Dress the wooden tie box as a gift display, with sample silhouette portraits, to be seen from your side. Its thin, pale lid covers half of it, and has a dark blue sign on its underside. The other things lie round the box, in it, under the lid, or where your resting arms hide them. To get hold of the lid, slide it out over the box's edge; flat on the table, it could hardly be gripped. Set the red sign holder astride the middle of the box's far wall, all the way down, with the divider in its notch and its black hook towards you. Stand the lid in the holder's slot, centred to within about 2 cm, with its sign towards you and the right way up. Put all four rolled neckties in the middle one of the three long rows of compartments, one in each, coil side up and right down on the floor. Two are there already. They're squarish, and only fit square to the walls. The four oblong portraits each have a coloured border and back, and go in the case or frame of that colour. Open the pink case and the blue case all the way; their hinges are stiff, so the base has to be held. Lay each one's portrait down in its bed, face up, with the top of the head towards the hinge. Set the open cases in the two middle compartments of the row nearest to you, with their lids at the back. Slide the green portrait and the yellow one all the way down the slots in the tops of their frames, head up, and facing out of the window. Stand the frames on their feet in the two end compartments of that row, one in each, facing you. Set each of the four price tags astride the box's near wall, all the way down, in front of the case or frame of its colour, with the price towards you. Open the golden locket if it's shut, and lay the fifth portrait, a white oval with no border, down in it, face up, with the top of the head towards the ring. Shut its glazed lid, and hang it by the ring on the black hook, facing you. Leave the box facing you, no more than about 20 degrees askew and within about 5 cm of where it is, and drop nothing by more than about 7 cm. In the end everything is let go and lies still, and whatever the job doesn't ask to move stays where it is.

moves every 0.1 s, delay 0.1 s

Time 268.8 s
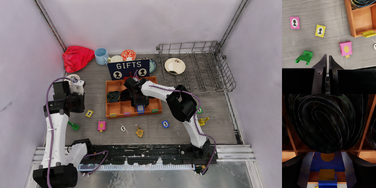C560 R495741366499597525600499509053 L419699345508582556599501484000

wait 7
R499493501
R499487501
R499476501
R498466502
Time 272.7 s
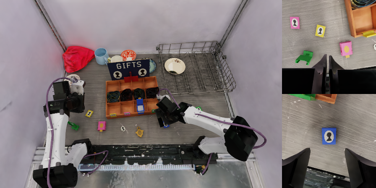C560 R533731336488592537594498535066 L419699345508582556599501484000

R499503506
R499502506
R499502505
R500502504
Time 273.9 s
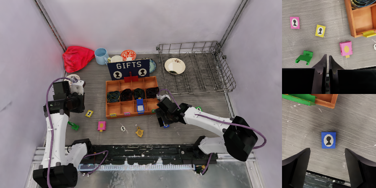C560 R533732338486591539593499536066 L419699345508582556599501484000

R500517500499501500485
R500520500499501500488
R498518501
R495512503
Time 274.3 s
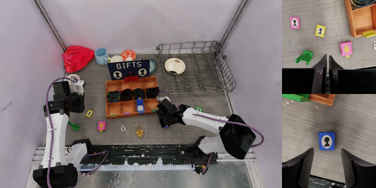C560 R534737337488592537593498536051 L419699345508582556599501484000

R494510504
R495509503
R496508503
R497508502
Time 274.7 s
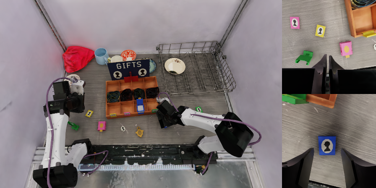C560 R534741337487592538593498536051 L419699345508582556599501484000

R497508502
R497508501
R497506501
R497503501
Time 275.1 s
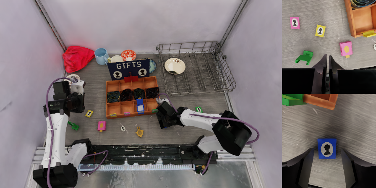C560 R533743337487591538593498536051 L419699345508582556599501484000

R498502500
R499502499
R499502499
R499502499
R499502499
R499502499
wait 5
R500502500499500500460
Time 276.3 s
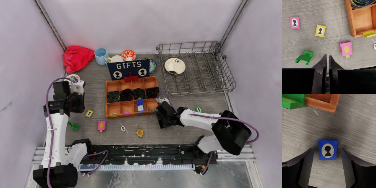C560 R533744338486591539593499535051 L419699345508582556599501484000

R500502500499500500460
R500502499498500500460
R500502497498500500468
R500502498498500500468
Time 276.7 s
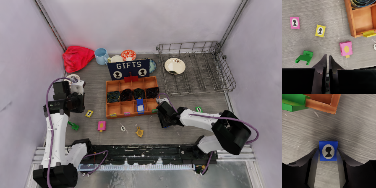C560 R533744338486591540593499536033 L419699345508582556599501484000

R500502497498500500468
R500502498
R500502498
R500502498
R500502497
R500502498
R500502498
R500502498
R500502497
R500502497
R500502497
R500502498
R500502498
R500502498
R500488498
R499474498
R498452499
R495430502
R484419511500503502490
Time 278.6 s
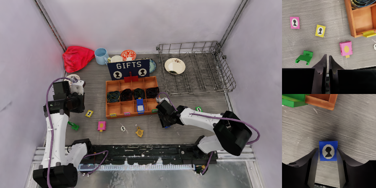C560 R533739338488592538593498536033 L419699345508582556599501484000

R479422512499505501490
R477445513497507498490
R477467513495509496490
R476480513496509495490
